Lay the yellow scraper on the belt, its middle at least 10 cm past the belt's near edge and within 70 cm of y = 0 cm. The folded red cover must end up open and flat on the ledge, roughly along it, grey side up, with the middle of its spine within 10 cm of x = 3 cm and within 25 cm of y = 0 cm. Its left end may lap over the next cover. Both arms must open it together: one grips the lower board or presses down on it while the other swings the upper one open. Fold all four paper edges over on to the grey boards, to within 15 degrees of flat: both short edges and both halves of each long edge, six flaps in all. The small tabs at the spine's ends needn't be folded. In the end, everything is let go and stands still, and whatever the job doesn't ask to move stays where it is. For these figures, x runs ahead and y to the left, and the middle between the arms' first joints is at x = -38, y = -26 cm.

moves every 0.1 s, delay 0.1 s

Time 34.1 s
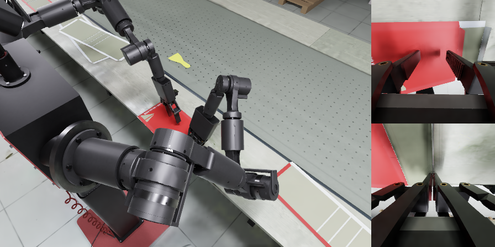C553 R507720378474596487567508426002e544671321 L489717420522597487559476423059e418601487

R492500506500499500499 L496500506502500502500
R490500508 L495501508502499503500
R489500509e498497510 L494501508501499503500e499503502
R489500510500499500499e498497510 L494501508501499503500
R489500509 L494501508502499503500
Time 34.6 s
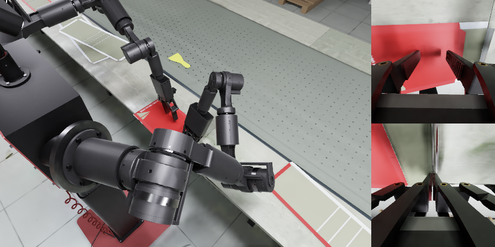C553 R502720382475596487567508426002e542670326 L486717424518598490561481423059e418600487

R488499509 L494501508502499502500
R492499507500499501499 L496501505
R492499507 L497501504501499502500
R490500508 L496501505502499503500
R489500509 L496502505502499503500
